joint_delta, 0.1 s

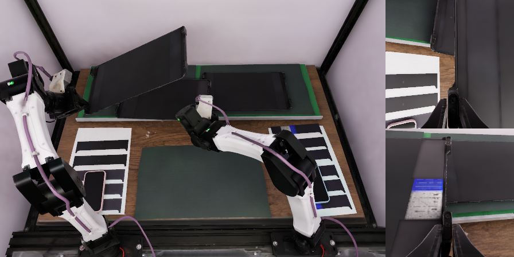R joints 48 118 84 -14 46 33, 432 -12 117, 84 -15 -51, -12 -99 9, 9. L joints 25 98 105 -78 35 11, 369 375 266, 49 -39 -78, 2 -89 46, 9. Camera -161 38 953, 54 0 -84, -2 -100 -1

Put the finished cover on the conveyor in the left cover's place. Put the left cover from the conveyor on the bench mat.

R472611692497416444491 L500500500500500500491
